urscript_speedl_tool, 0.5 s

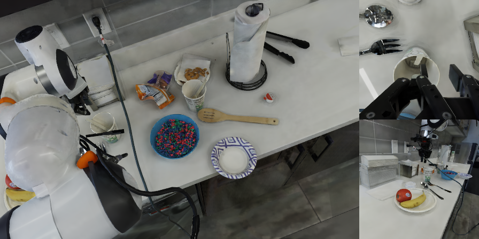R -412 780 502, 0 100 0, 1 0 100, 36. Camera 954, -11 87 49, 99 12 0

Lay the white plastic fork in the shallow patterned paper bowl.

speedl(in_tool([0.012, -0.041, 0.042, -0.03, 0.64, 0.15]), a=5)
rq_move(149)
